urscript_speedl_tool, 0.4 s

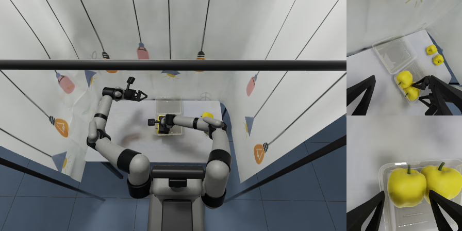R -90 1174 592, -27 95 14, 0 -15 99, 73. L -214 996 735, 72 60 35, 69 -52 -51, 88. Camera 1252, -1 86 51, 100 1 0

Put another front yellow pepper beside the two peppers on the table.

speedl(in_tool([-0.006, 0.000, 0.023, 0.00, 0.00, 0.00]), a=5) # right
rq_move(45) # right
speedl(in_tool([0.000, 0.000, 0.000, 0.00, 0.00, 0.00]), a=5) # left
rq_move(1) # left
